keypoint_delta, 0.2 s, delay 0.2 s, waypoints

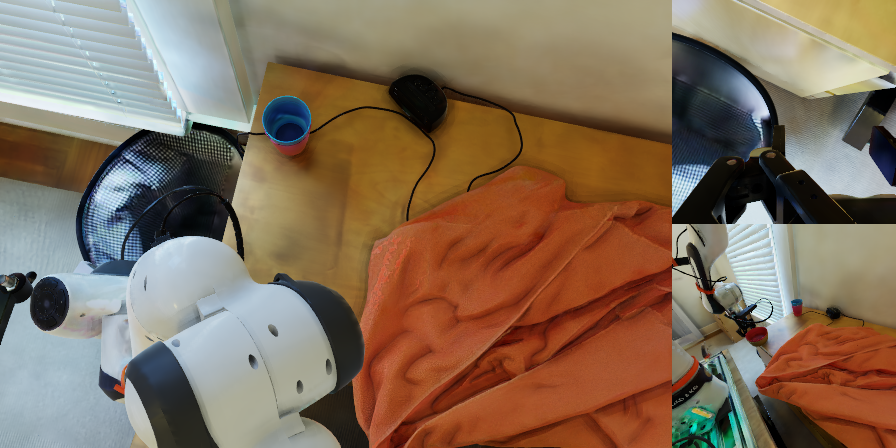R -263 1376 170, 29 95 9, 22 2 -98, 61. Camera 1338, 0 97 23, 100 0 0

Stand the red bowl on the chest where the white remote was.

R549439560472516384452488456
